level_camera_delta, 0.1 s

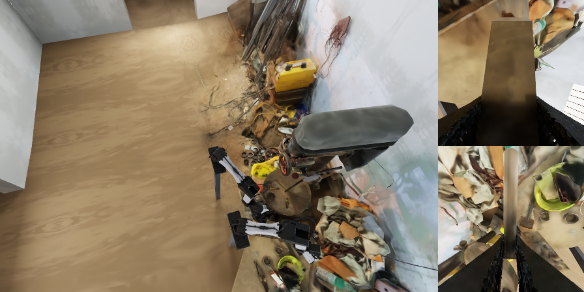R 543 1511 131, 41 91 11, -77 41 -49, 19. L 337 1736 298, 49 55 -68, 32 -83 -45, 61. Camera 1599, 0 87 50, 100 0 0

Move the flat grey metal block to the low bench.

R500500500500500500481 L489527511503500503533
